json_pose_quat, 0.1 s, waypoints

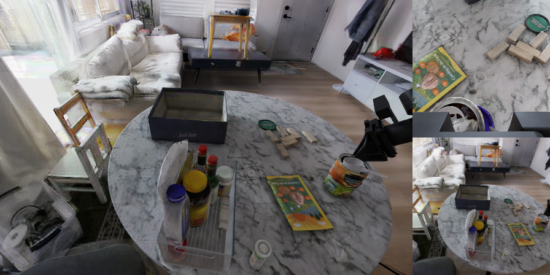R 460 -235 132, 62 22 -75, 32 -95 -2, 23. Camera 439 399 516, 59 -51 -63, -62 -78 6
{"arm": {"position": [0.460, -0.235, 0.132], "rotation": [0.065, -0.925, -0.149, -0.344], "gripper": 0.023}}

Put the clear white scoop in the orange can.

{"arm": {"position": [0.466, -0.236, 0.129], "rotation": [0.055, -0.920, -0.155, -0.355]}}
